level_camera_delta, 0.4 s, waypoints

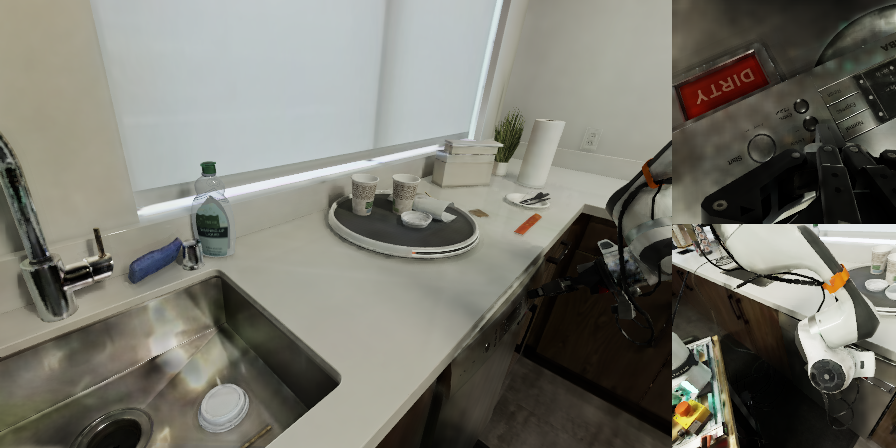R 536 494 691, -67 65 35, -71 -42 -56, 0. Camera 420, 2 42 91, 100 -5 0

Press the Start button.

R539508498500500500499
